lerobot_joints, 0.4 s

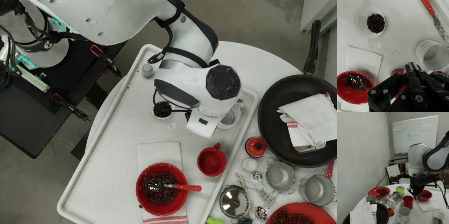R joints 4 19 5 -125 -4 145 48, 554 89 178, 1 -2 -100, 58 81 -1, 0. Camera 561 -108 1120, -10 15 -98, 82 57 0
{"j1.pos": 4.3, "j2.pos": 18.9, "j3.pos": 5.0, "j4.pos": -125.4, "j5.pos": -3.9, "j6.pos": 144.6, "j7.pos": 48.1, "grip.pos": 0}

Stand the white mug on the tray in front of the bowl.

{"j1.pos": 4.0, "j2.pos": 19.5, "j3.pos": 5.2, "j4.pos": -124.5, "j5.pos": -4.0, "j6.pos": 144.2, "j7.pos": 47.8, "grip.pos": 0}
